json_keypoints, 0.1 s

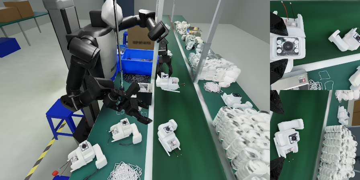R 373 -337 246, 78 21 -59, 28 -96 2, 92. L 463 33 267, 14 -35 -93, -97 15 -20, 54. Camera 347 -840 819, -10 78 -62, 99 13 0
{"right": {"points": [280.1, -362.2, 316.5, 357.8, -282.9, 244.2, 389.1, -390.8, 246.8]}, "left": {"points": [447.3, 74.9, 378.2, 427.8, 38.1, 259.8, 499.1, 27.2, 274.3]}}

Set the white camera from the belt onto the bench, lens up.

{"left": {"points": [439.0, 85.5, 382.8, 437.5, 45.7, 268.4, 469.2, 39.4, 274.9]}}
